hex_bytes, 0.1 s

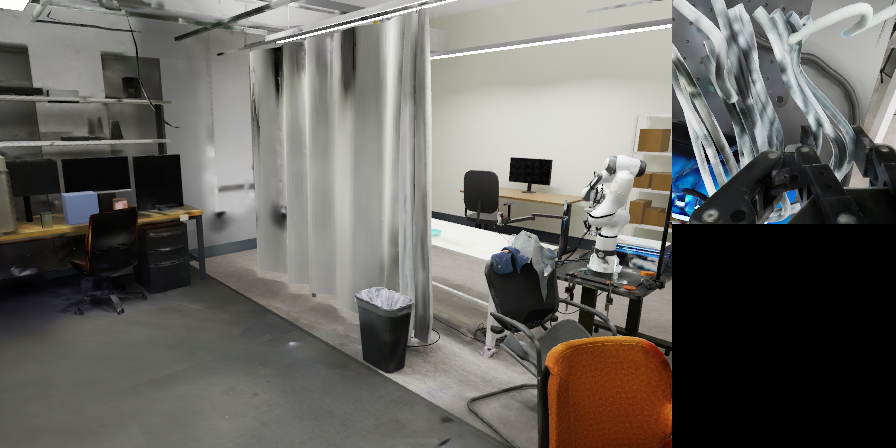R 1801 768 3157, -10 98 -14, -81 0 59, 33. Camera 967, 0 22 98, 100 0 0

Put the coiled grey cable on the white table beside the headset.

7DA7FC80180F7EA81FFF8
